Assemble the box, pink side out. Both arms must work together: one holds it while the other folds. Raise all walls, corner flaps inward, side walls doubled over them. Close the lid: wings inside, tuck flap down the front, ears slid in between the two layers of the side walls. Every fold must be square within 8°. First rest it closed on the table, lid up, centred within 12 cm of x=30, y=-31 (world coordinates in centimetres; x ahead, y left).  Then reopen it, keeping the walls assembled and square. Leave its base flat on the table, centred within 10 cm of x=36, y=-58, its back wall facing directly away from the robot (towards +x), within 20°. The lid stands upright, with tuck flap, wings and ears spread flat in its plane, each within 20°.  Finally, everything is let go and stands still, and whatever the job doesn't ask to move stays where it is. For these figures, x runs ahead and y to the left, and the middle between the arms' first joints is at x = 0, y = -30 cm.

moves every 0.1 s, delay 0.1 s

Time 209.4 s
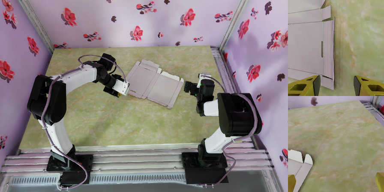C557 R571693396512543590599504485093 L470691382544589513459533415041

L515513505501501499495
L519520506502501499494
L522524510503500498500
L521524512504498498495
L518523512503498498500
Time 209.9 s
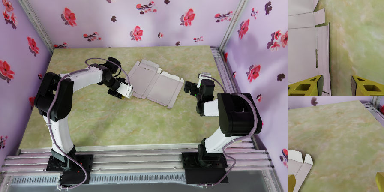C557 R571693396512543590599504485093 L474699382543590510456531416033

L515519510503497498500
L512515509503498498500
L509509508503498497500
L507505506503498497500
L505503504502498498500
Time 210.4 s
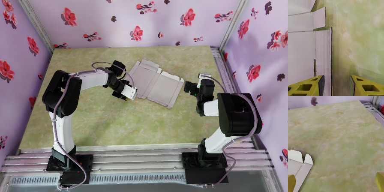C557 R571693396512543590599504485093 L478705384543589511456532416031

L504502502502498498500
L504503501
L503503501
L503504500
L502504499500499499484
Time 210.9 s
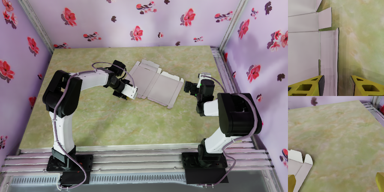C557 R571693396512543590599504485093 L479705385544589513457534416031

L500504498499499500484
L500503498499500500492
L499502499
L499502498
L499502499
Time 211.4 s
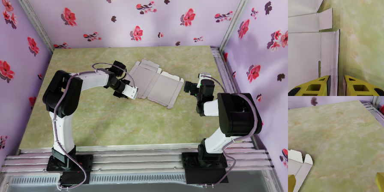C557 R571693396512543590599504485093 L480706385545588514458534416016

L500501499500500500491
L500501499500500500491
hold
hold
hold
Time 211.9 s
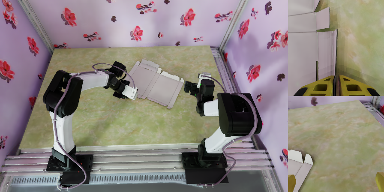C557 R571693396512543590599504485093 L479706385544589513458534416005

hold
L500499500500500500495
L500499500500500500495
hold
hold
hold
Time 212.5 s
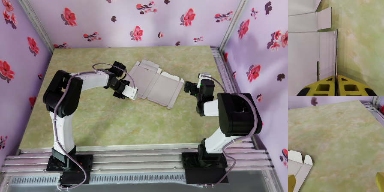C557 R571693396512543590599504485093 L479706385545588514458534416001

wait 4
L500498500
L500497500
L501495498500498500499
L502494495499496500499
L505493488498491501499
L507493482497486501499
L511490476496479501499
L514485477497474501499
L517484478497468500499
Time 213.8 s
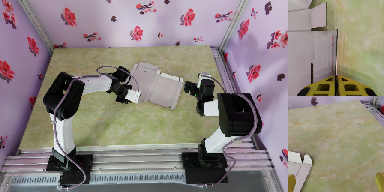C557 R571693396512543590599504485093 L483708376540591512468526409001

L519485480497464500499
L521486482496459499499
L523486484495456498499
L524485487495453497499
L526484490494451496499
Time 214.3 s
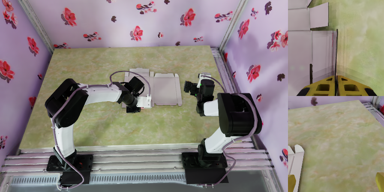C557 R571693396512543590599504485093 L494708363531594516504516401001

L528484497494449495499
L529488501493448495499
L524496504491448495499
L521500504491449496499
L517499508492450495499
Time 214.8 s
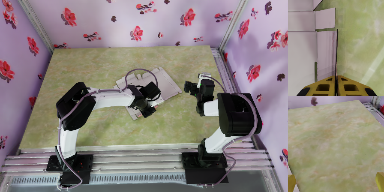C557 R571693396512543590599504485093 L507704359527594523556504417001

L517497512493451494499
L513496515495454493499
L511497518496456493499
L507497518497459494499
L505498519498461495499
